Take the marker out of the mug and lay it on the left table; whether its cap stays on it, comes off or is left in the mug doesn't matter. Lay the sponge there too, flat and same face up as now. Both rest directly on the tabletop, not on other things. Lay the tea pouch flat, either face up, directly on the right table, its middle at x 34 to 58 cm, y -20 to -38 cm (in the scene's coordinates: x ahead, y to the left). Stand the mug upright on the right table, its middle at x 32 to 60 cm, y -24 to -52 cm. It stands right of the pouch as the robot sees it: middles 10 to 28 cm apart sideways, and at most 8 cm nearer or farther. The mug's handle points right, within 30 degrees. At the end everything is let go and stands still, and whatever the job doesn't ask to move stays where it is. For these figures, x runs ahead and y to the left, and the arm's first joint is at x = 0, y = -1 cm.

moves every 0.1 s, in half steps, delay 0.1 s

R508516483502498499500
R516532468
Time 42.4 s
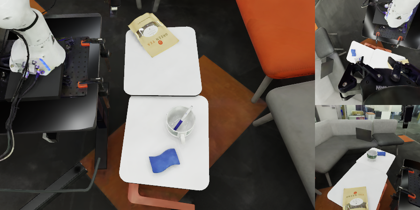C563 R462659413488594469471526592088e352574424

R527550449506494498500
R533562432506494498500
R535568426506492498500
R527550442504494499500
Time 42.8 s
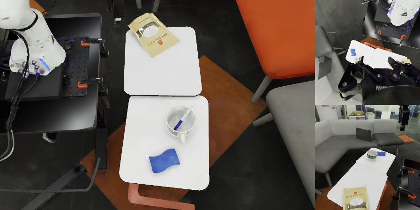C563 R465665407489595472470524592088e355572423

R528550446504492499500
R532552443504492499500
R535558434506490498500
R528548444504492499500
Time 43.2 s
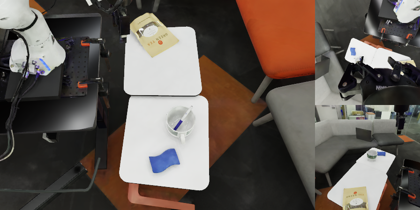C563 R468673400490596474468521592088e361570423

R529552442504492499500
R533554441504492499500
R537560433505492496500
R530548444504494499500
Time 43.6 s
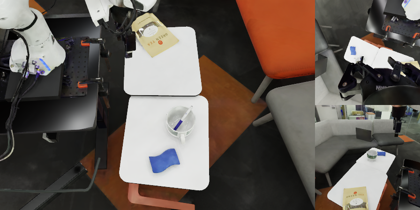C563 R472681392491597477466519592088e369568422

R530550439504492499500
R536552436504492499500
R544556427503490497500
R538544437502492499500
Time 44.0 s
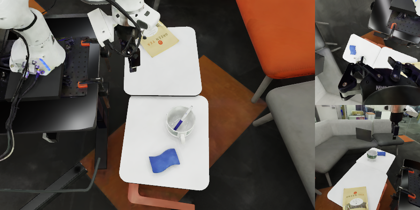C563 R474688386492598480464516592088e376567420

R540548435502492499500
R541550432502492499500
R545558425504492499500
R539546439504494499500
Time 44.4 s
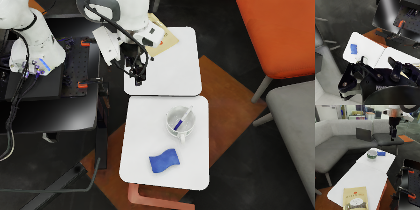C563 R479697376494598482461514591088e388567417

R540550437504494499500
R544552435506494498500
R546560429506494498500
R539548439504494499500
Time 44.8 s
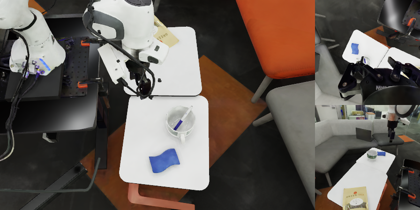C563 R483705369495599485459512590088e400568415

R540552435504494499500
R543556434504492499500
R548560426506492498500
R540550437504494499500
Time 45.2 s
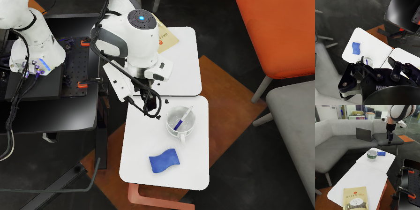C563 R486712361496599488456509590088e411571413

R541554434503494497500
R546556435503492497500
R549562432505492496500
R542550442503494497500
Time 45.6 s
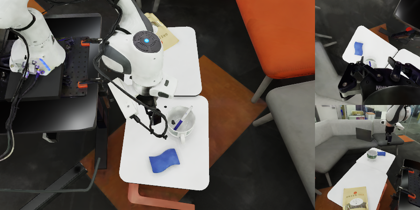C563 R490720352496599490454507589088e422576409

R545554439503494497500
R546558437505494496500
R551562431507492496500
R546552441505494496500
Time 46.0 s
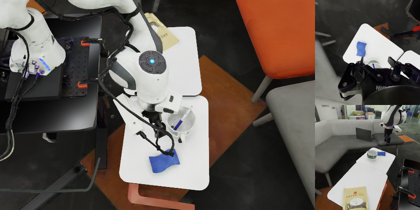C563 R493728345497600492452505588088e430583404

R545556437505494496500
R547558439505494496500
R550560436507492496500
R544552444507494496500
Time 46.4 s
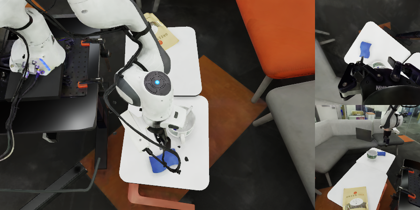C563 R497736336497600494450504586088e437590397

R537552456507494496500
R531550470508494498500
R527544480508496498500
R525538485506496498500
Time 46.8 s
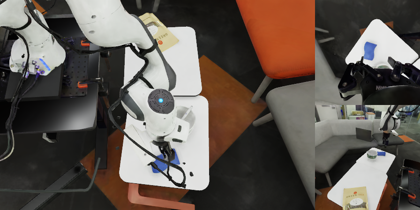C563 R500743330498600496448502585088e441597391

R523532485506496498500
R521526488505496496500
R520520488505498496500
R520518488505498496500
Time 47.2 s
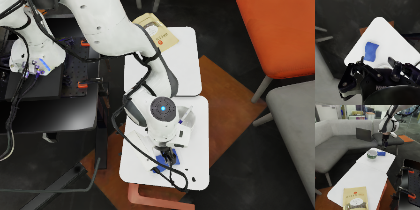C563 R501748329498600497447501585088e443601388

R518516489505498496500
R518518491505498496500
R516512491
R515508494
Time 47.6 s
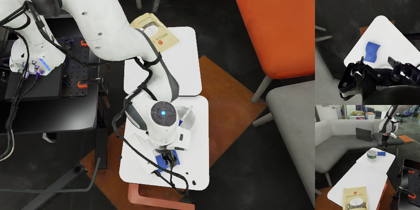C563 R502751328499600498446501584088e443604387

R515502496
R515498496
R514498498
R513498496
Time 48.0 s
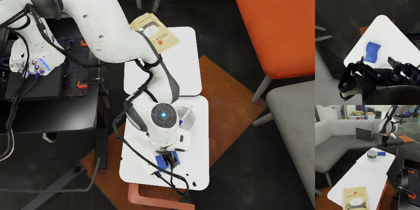C563 R502752327499600499446500584088e444605386

R510498497
R506500498
hold
hold
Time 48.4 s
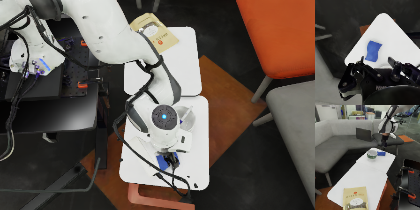C563 R504752327500600500446500584088e444605385

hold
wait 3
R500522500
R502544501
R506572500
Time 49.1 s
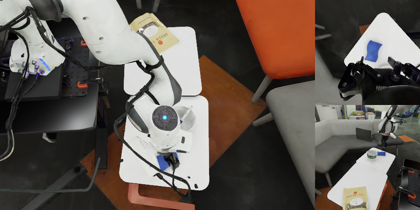C563 R504752327500600500446500584088e444606385

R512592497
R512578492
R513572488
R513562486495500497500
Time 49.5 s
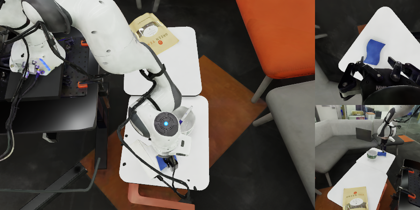C563 R503762329498600502445497584088e447613383

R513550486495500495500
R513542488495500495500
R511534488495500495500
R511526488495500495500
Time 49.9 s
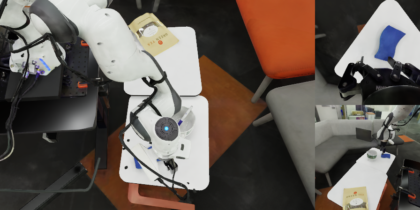C563 R504771328498600502445497584088e449619381

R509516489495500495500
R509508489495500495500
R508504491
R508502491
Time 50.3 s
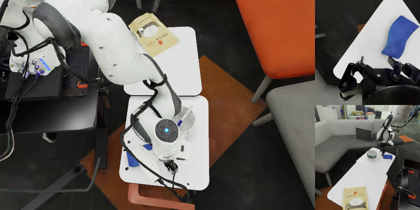C563 R504773328498600502445497584088e449622380

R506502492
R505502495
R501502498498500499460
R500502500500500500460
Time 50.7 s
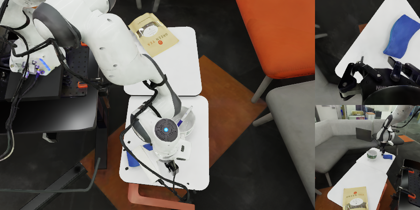C563 R505774327500600500445500584087e449622380

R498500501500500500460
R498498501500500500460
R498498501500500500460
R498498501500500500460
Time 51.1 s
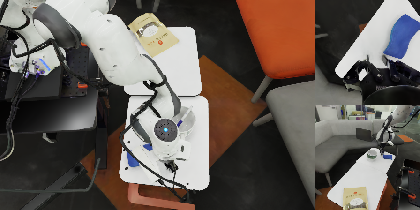C563 R505774327500600500445500584049e449622380

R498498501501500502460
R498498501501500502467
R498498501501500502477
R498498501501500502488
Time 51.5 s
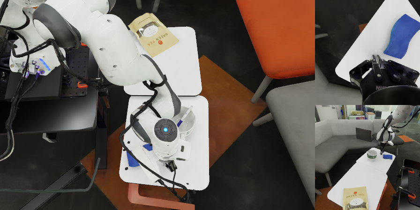C563 R505774327500600500446500584007e449622380

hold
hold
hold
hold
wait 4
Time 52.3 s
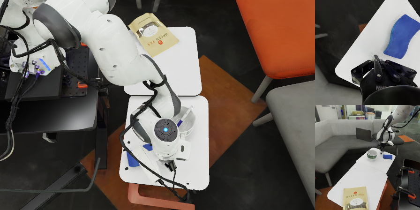C563 R505774327500600500445500584000e449622380

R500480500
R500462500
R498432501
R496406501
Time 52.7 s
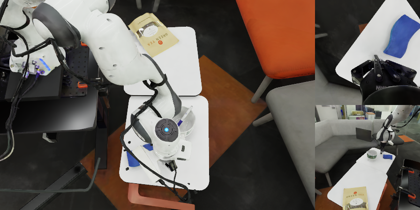C563 R506772327500600500445500584000e449621380

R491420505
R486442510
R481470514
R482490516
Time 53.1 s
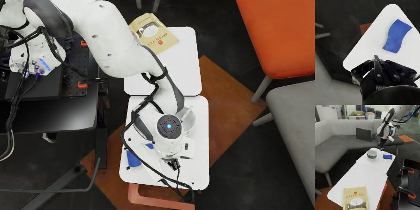C563 R508762325500600500445500584000e447615381

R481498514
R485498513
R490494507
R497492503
